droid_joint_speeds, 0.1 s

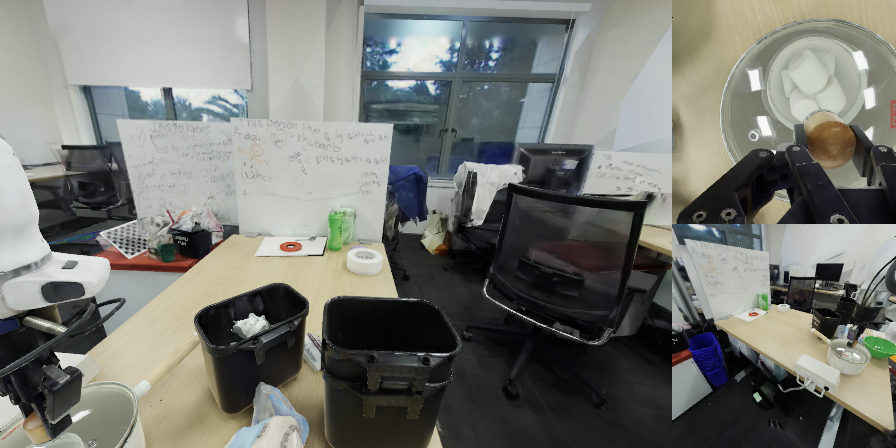R joints 6 2 -10 -150 2 151 -6, 432 -25 127, -1 1 -100, 1 100 1, 37. Camera 301 -423 474, 91 26 -31, 29 -96 4

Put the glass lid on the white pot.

[0.00, -0.01, 0.00, -0.01, -0.01, 0.00, 0.00, 1.00]
